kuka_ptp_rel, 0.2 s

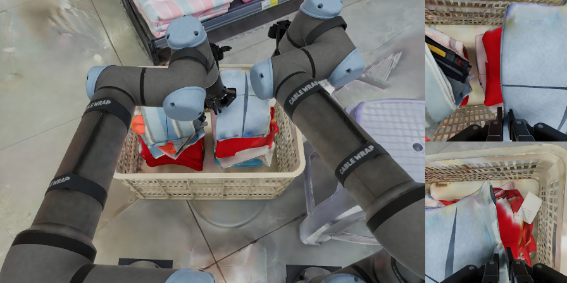R joints -66 -100 -97 -69 102 21, 553 -95 416, -2 22 -98, 5 -98 -22, 13. L joints -91 -90 -107 -72 78 -3, 478 47 418, 1 -21 -98, 3 -98 21, 9. Camera 56 42 1164, 40 2 -92, 3 -100 -1

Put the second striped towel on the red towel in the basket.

R: PTP_REL {A1 -0.69, A2 -0.28, A3 -1.02, A4 1.13, A5 0.01, A6 -0.63}
R: GRIP(0.2)
L: PTP_REL {A1 -0.83, A2 -0.88, A3 -0.55, A4 1.52, A5 0.02, A6 -0.86}
L: GRIP(0.0)
